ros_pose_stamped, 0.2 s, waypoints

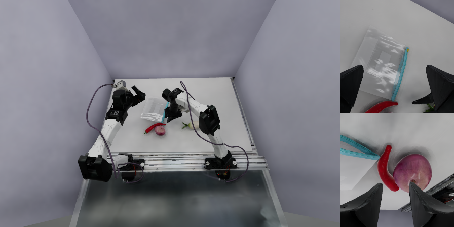R 296 41 100, -10 10 -99, -93 -36 6, 38. L 374 226 264, 91 -17 -39, 7 -85 53, 89. Camera -152 13 951, 50 1 -87, -1 -100 -2
right_pose: {position: {x: 0.2963, y: 0.0412, z: 0.1000}, orientation: {x: -0.823, y: 0.564, z: 0.070, w: 0.013}}
right_gripper: {position: 0.0383}
left_pose: {position: {x: 0.3738, y: 0.2265, z: 0.2637}, orientation: {x: 0.815, y: 0.177, z: 0.510, w: 0.213}}
left_gripper: {position: 0.0886}

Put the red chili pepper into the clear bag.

right_pose: {position: {x: 0.2970, y: 0.0803, z: 0.0925}, orientation: {x: -0.836, y: 0.539, z: 0.086, w: 0.048}}
right_gripper: {position: 0.0379}
left_pose: {position: {x: 0.3738, y: 0.2265, z: 0.2640}, orientation: {x: 0.815, y: 0.177, z: 0.510, w: 0.213}}
